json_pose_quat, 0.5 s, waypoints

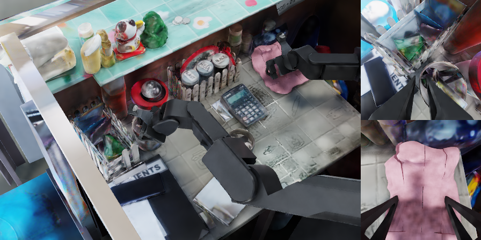R 514 -330 20, 46 -23 -85, -46 -89 -1, 96. L 694 221 96, 53 26 -81, 44 -90 0, 24. Camera 155 756 1267, 34 -46 -82, -81 -59 0
{"right": {"position": [0.514, -0.330, 0.020], "rotation": [0.061, 0.935, -0.230, 0.263], "gripper": 0.096}, "left": {"position": [0.694, 0.221, 0.096], "rotation": [0.071, -0.926, -0.214, -0.303], "gripper": 0.024}}

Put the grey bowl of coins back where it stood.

{"right": {"position": [0.512, -0.332, 0.031], "rotation": [0.067, 0.936, -0.233, 0.255], "gripper": 0.100}, "left": {"position": [0.685, 0.214, 0.111], "rotation": [0.070, -0.927, -0.216, -0.299], "gripper": 0.025}}
